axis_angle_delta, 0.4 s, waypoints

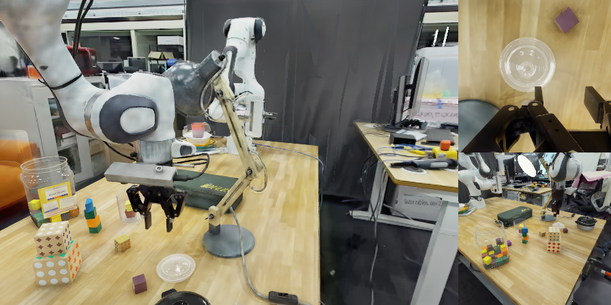R 551 -61 116, -4 0 -100, -32 95 1, 49. Camera 145 -471 479, 83 46 -31, 49 -87 2

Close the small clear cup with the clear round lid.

position: 0.4 -3.5 -2.7; rotation: -0.02 -0.46 -0.89 3.9; gripper: 4.8
